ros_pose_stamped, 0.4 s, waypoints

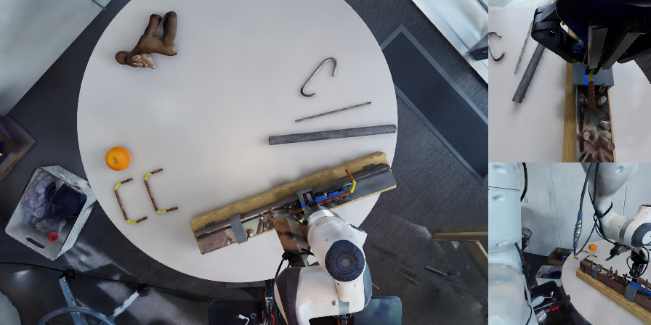R 516 61 170, 2 0 -100, -93 -37 -1, 8. Camera 757 231 1100, -13 1 -99, 1 -100 -1
pose: {position: {x: 0.5158, y: 0.0613, z: 0.1704}, orientation: {x: -0.829, y: 0.559, z: -0.008, w: 0.003}}
gripper: {position: 0.0082}

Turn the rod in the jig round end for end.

pose: {position: {x: 0.5167, y: 0.0628, z: 0.2279}, orientation: {x: -0.825, y: 0.565, z: 0.000, w: 0.001}}
gripper: {position: 0.0002}
